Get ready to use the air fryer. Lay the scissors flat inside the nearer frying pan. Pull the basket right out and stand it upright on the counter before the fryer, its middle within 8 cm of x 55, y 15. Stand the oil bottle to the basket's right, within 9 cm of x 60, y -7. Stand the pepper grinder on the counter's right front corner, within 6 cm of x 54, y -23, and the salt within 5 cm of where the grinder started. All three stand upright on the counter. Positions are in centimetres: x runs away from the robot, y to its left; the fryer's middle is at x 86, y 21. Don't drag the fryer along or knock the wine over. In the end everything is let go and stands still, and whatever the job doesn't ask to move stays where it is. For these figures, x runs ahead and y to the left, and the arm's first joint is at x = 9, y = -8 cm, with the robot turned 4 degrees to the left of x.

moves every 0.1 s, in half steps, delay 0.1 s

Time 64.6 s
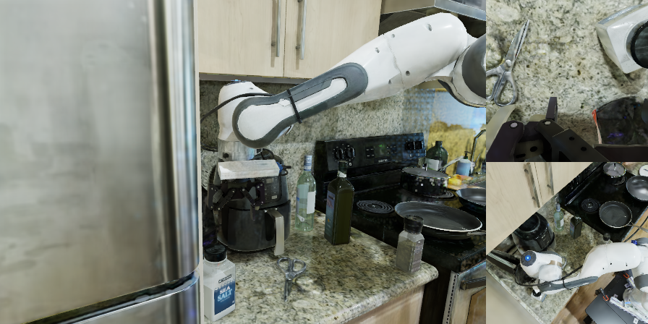C513 R500583427502600501402502480083e603489372

R568546526495534504492
R562550519495532504493
R559556516495532504494
R558560514497530503494
R554558513497528505495
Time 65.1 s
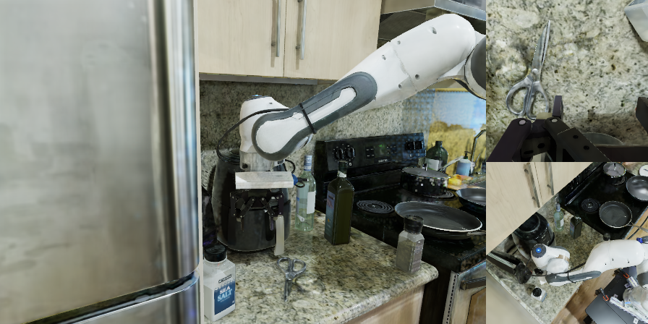C513 R513592434503600501400503499069e608487372

R553562511497526505493
R553564511497524505493
R550562508497522505495
R548564509497520505500
R548566507497518505500
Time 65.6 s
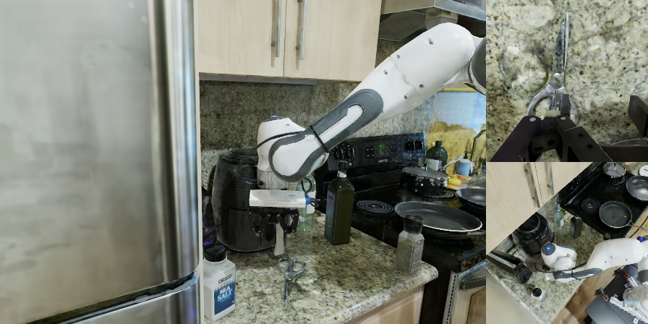C513 R524605437502600501401502513062e610487373

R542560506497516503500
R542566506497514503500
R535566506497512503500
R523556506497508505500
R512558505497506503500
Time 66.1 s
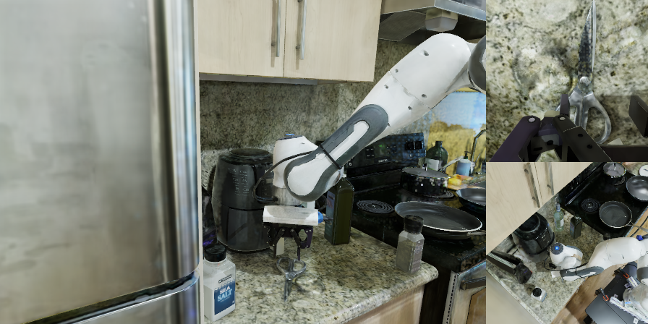C513 R533615439502600501402502520063e610487374

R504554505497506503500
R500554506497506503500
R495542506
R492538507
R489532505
